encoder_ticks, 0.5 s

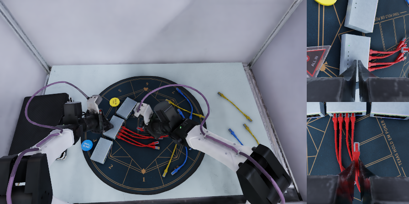R joints 42 113 75 -7 -20 -15, 333 64 76, 27 70 -66, 92 -40 -5, 6. L joints 3 100 49 -3 36 -2, 366 225 45, 51 -57 -65, -27 -82 51, 0. Camera 63 48 837, 47 -2 -88, 0 -100 2
2528,3330,2896,1966,1823,1882,6,2080,3185,2600,2017,2456,2024,0

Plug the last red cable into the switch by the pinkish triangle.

2548,3388,2909,2084,1840,1896,0,2080,3202,2593,1968,2431,2034,0
